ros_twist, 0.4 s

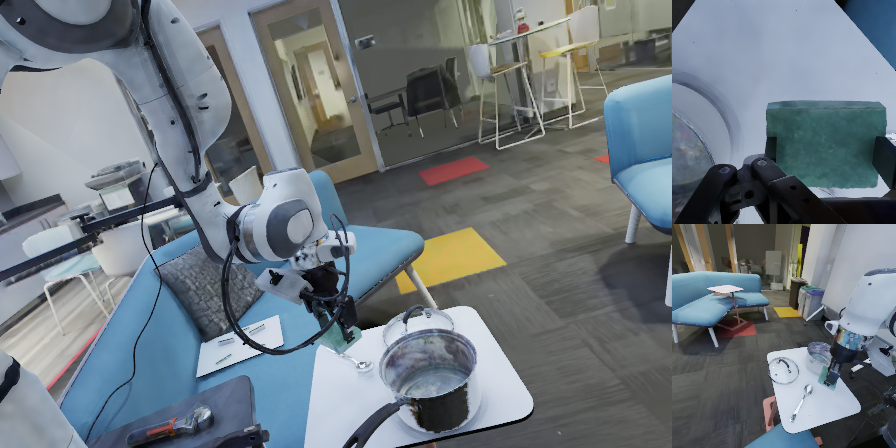R 392 283 137, -2 0 -100, -44 90 1, 69. Camera 342 -434 609, 15 93 -33, 92 -25 -29

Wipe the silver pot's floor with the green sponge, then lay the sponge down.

twist: {linear: {x: -0.048, y: 0.048, z: -0.194}, angular: {x: 0.00, y: 0.00, z: -0.23}}
gripper: {position: 0.029}
